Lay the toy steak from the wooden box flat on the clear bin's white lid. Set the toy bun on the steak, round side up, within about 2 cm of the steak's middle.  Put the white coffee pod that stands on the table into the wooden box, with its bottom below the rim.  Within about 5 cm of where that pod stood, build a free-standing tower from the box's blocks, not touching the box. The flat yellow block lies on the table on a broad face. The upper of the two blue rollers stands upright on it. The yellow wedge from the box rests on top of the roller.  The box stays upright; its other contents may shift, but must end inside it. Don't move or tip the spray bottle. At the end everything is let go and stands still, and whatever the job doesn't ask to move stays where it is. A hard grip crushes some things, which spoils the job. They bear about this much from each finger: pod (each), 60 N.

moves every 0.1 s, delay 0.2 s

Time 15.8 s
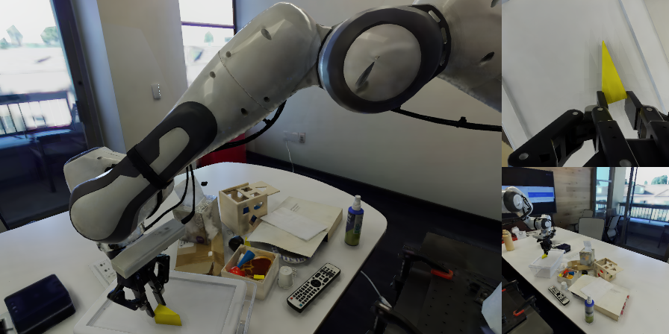C522 R445624359525597492443508418024e534503344

hold
hold
R500500498502499499526
R501500498501500500526
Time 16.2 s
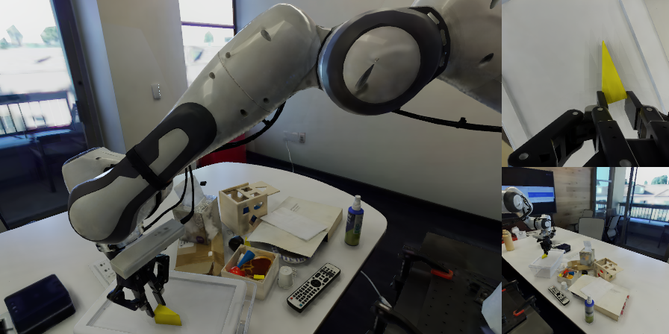C522 R445624359526596493444509418024e534503344

R501500499501500500526
R501499501501500500518
R500497503501500500509
R499496503
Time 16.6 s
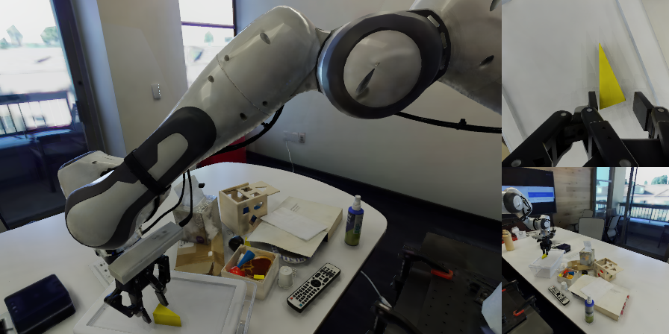C522 R446625357527596494444510418045e533504343

R499496503
R500497501
R501497500
R501498499
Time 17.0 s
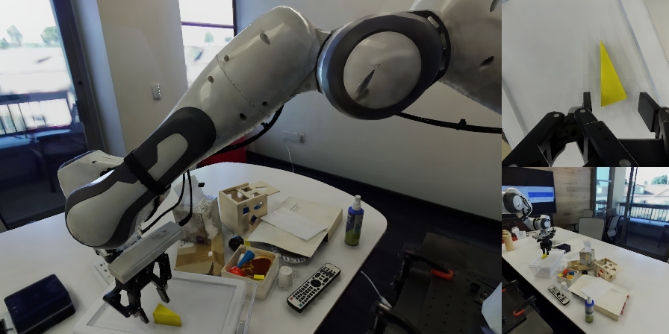C522 R445625358526596495444511418050e533504343

R501498499
R501498499
R502498500
R502498500
R502498500
R502499500
R502499500
R502500500
hold
R504493499
R506487499
R515471504
R522457510501499501500
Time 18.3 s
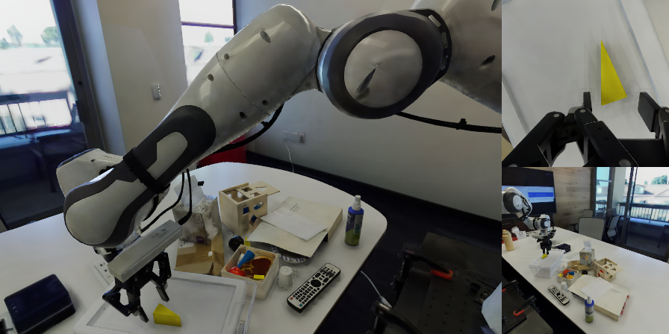C522 R445624358526596495444511418050e534503343

R531461520502498502508
R536469527502497503508
R539482530502495504506
R540492533502494504500
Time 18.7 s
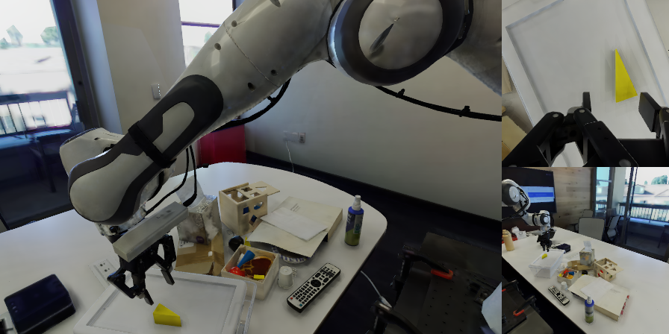C522 R448615361527596497444513418051e536495343

R540496533502494505500
R537497532502494505500
R536499531502493505509
R534502531502493506509
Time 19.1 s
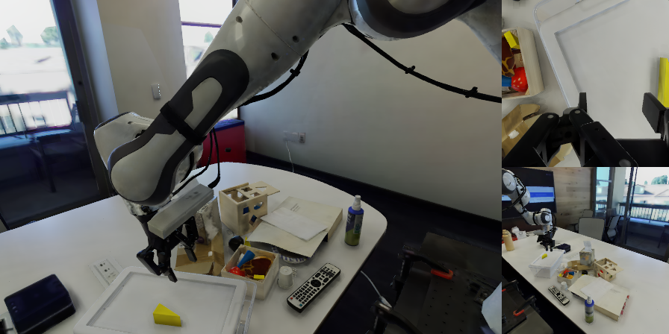C522 R460610373525597502446515418058e543482345

R532504530502493506507
R531510530502493506500
R530515529502493506500
R527518528502493506500
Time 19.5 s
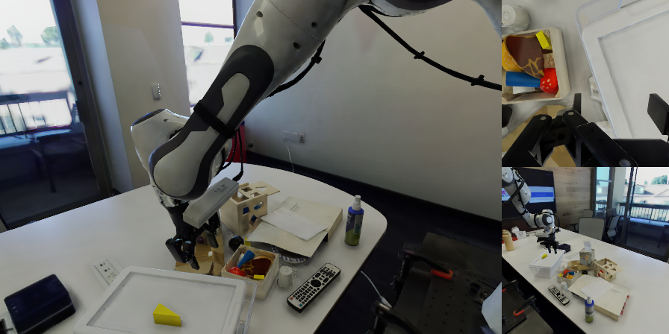C522 R471611383522597506448517416067e547476347

R525522527503493506500
R523525527503493505500
R521527526503493505500
R520529526503493505500
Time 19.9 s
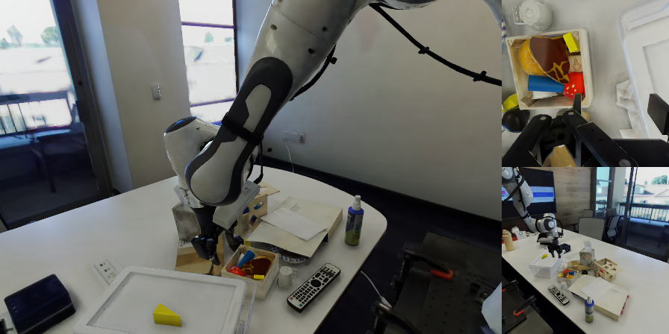C522 R481617393518598510451518415067e550474349

R518532527503492506500
R516533526502493505500
R509526520501494504500
R506523518501494504500
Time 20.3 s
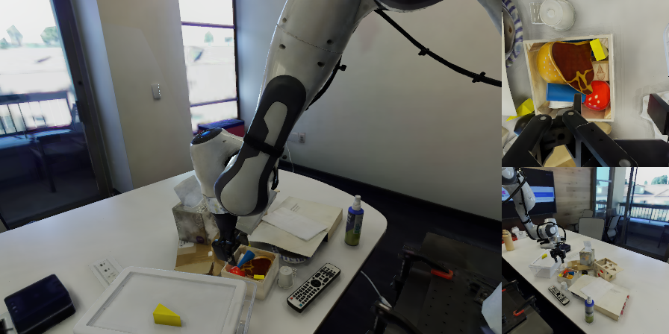C522 R489624400515598515454520414067e550475352

R502520516502494504500
R502519515502494504500
R501518513501495504500
R500516512501495504500
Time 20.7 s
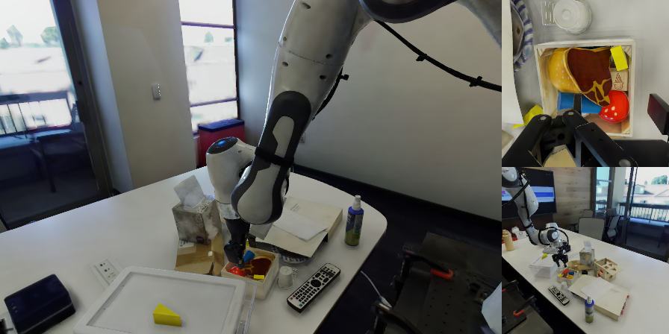C522 R493629404514598516455521413067e549477354

R499514511501496503500
R498513511501496503500
R497512509501496503500
R496511508500496503500
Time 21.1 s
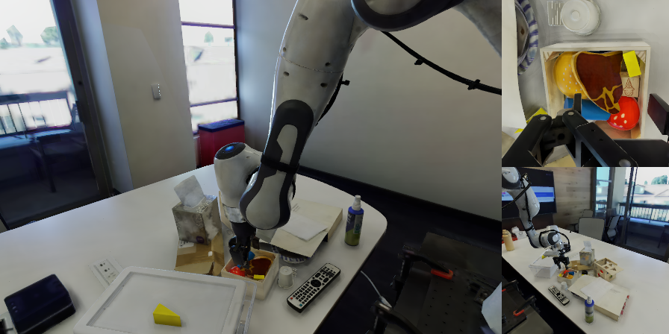C522 R496633407512598518456522413067e548479355

R496510508500496503500
R496509507500496503500
R495508507500496503500
R495508506500496503500
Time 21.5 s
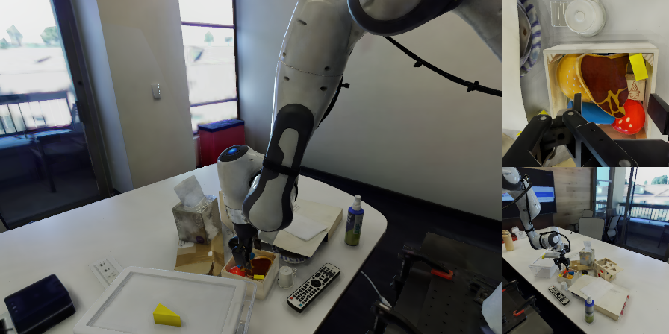C522 R497634409512598519456522413067e548480356

R494508506500496503500
R494507505500496503500
R494507505500496502500
R494506504500496502500
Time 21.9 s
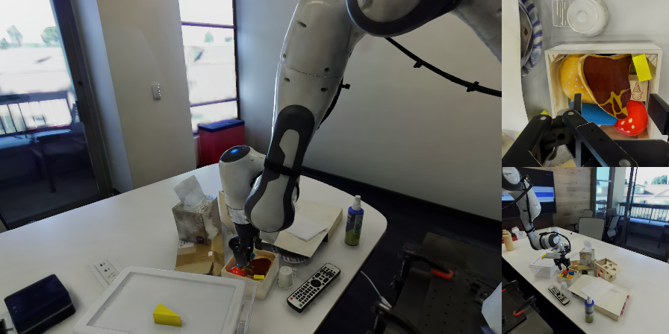C522 R498635409511598519457522413067e548480357

R494506504500496502500
R494506504500497502500
R495505503
R495503502
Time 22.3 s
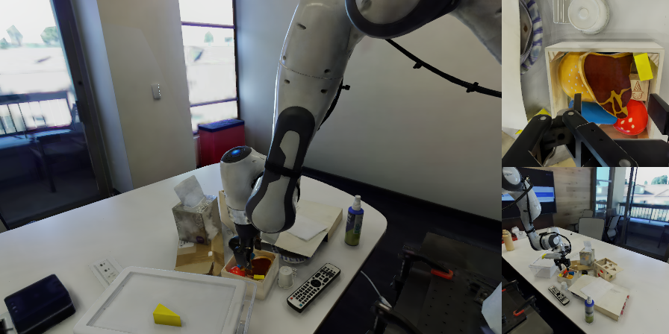C522 R497635410510598519458521412067e547481357

R495501501
R496500500
R497500499
hold
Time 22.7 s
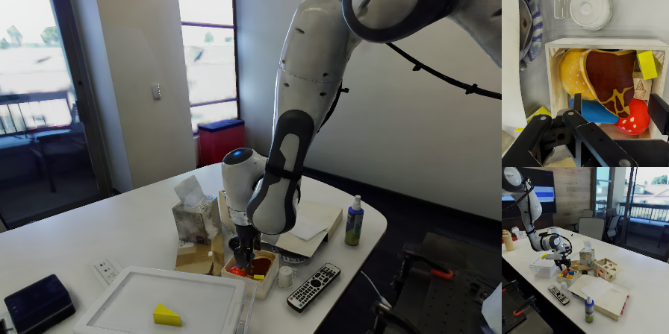C522 R497636410508598519459521411067e547482358

hold
hold
hold
hold
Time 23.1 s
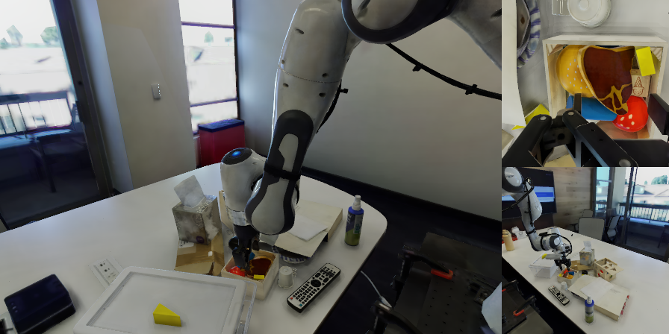C522 R496637410508598519460521411067e547482358

R502502500501500499500
R502505500502500499500
R503507500503500498500
R502509501503501499500
R501509502503501499500
R499509503503501500500
R499507504503501500500
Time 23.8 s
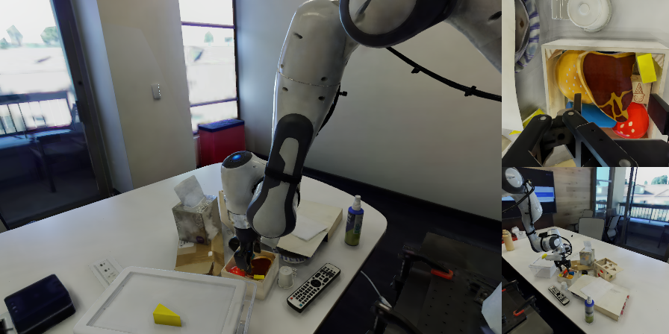C522 R497639410509598519461521411067e546483358

R498507505503502501500
R498508505503502501500
R498508505503502501500
R499507505503502501500
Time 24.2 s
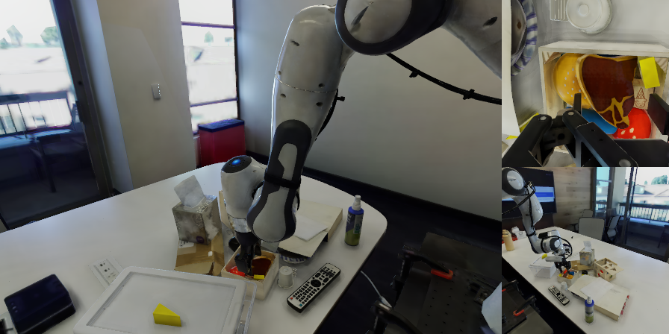C522 R497641410510598519461522411067e545485358

R499507505503502501500
R499508505503501501500
R499508505503501501500
R498508505503502501500
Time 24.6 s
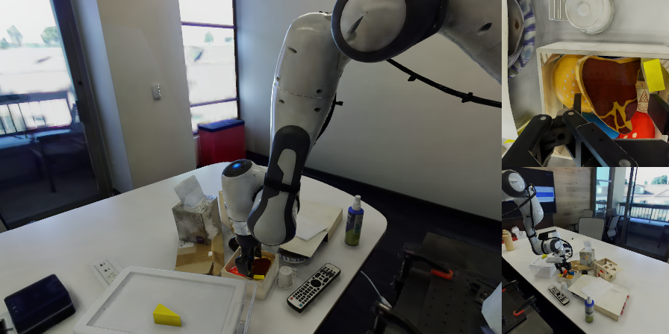C522 R498644411510598520461522411067e544487359

R498507505503502501500
R499504505505499500500
R499502505506496499500
R500501505508493498494
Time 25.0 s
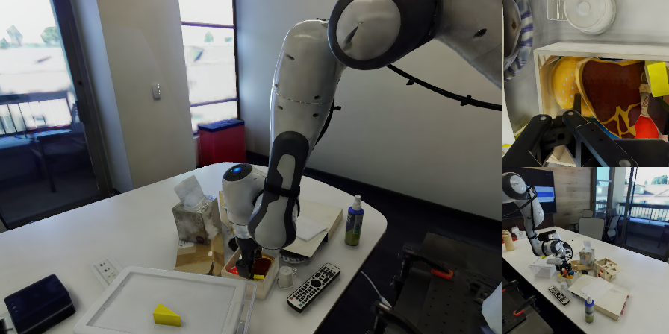C522 R498646411510597520461523411067e543489359

R500500505509492497494
R499500503507495498495
R499499502505498499500
R500499503504500500500
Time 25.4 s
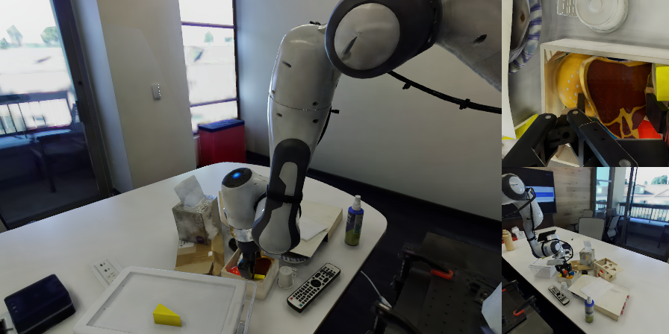C522 R498647412511596525469528409061e541491356

R501498504503500501500
R501498504503501501500
R500498503503501501500
R500498501
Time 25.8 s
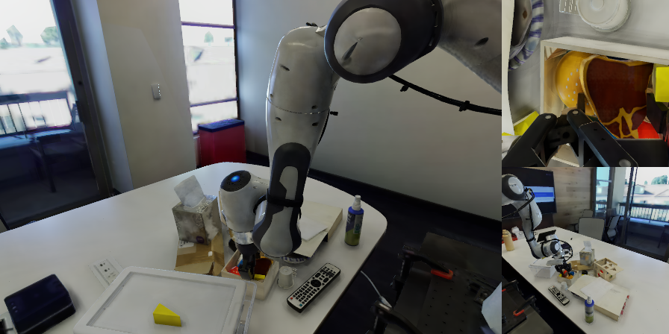C522 R498647412511596527471529409061e540492354

hold
R501499499
R502499499
R502499500
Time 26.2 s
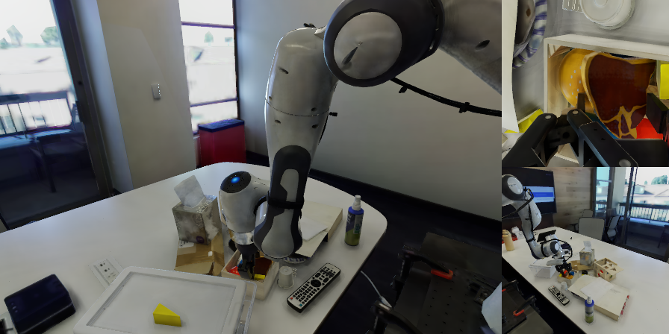C522 R497647413511595530470531410061e540492353

R502499500
hold
hold
hold
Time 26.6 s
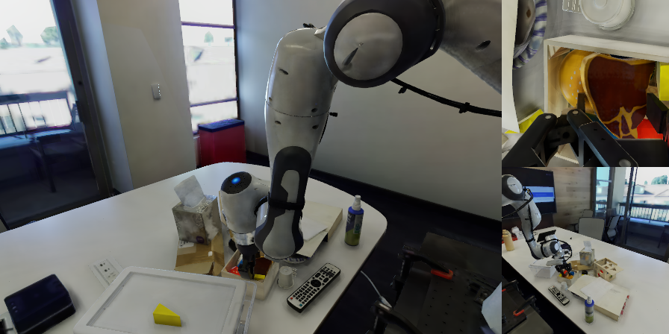C522 R498647413511595530470532410061e540492352

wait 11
R500500499499500500482
R500500499499500500482
R500500499499500500484
R500501499500500500485
R500501499500499500485
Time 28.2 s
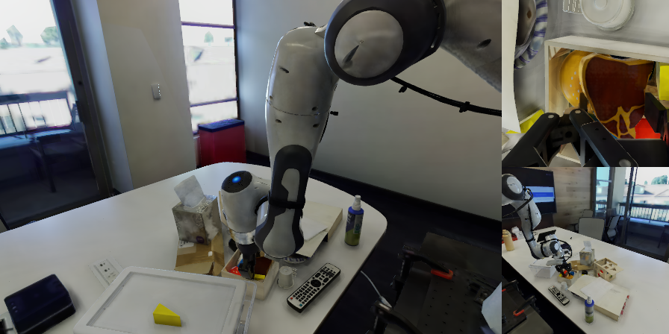C522 R498647413511595530469531410057e540492352

hold
hold
hold
hold
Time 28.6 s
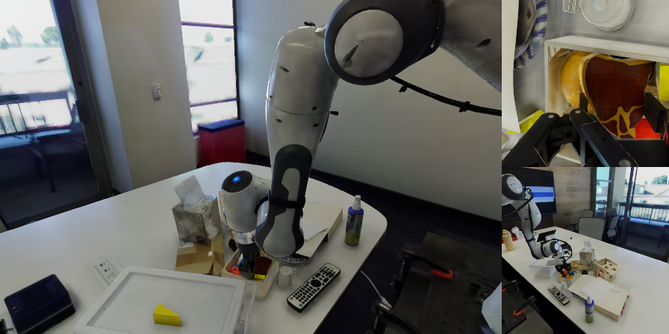C522 R498647413511595529470531410057e540492353

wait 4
R501491498
R501482497
R497459495
R492438494
R480428487498502500490
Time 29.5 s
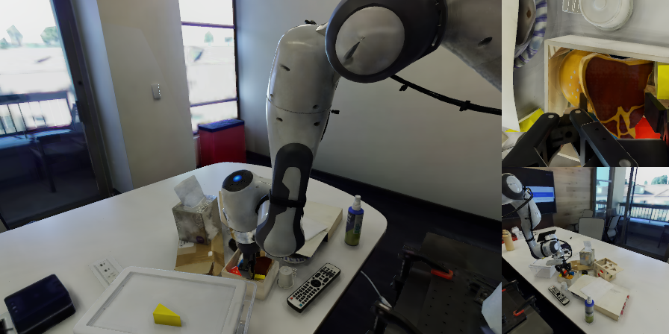C522 R498645413510595529470531410057e541490352

R471426481496504500490
R466441476494505500490
R464458474493505501490
R463473476493506501490
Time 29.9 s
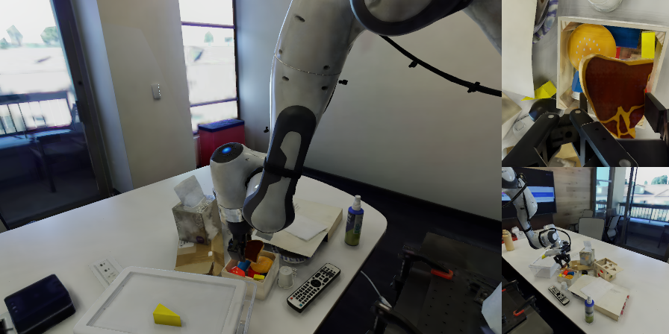C522 R492630411508595529469530410057e546479350

R472486485494505500490
R469493487494505500490
R465496486494505501490
R458496483493506502490
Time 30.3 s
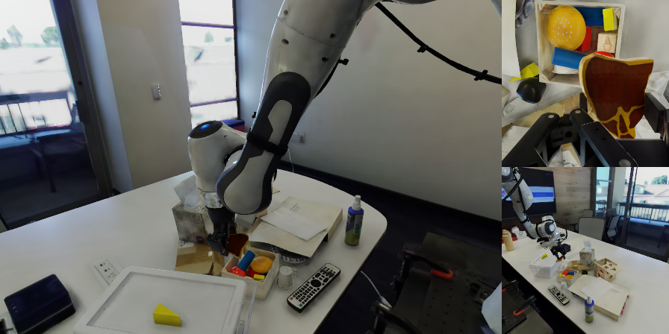C522 R481617402507597523465524409057e550473348

R464499487494505501490
R461504487494505501490
R459509486493506501490
R454511483493506501490
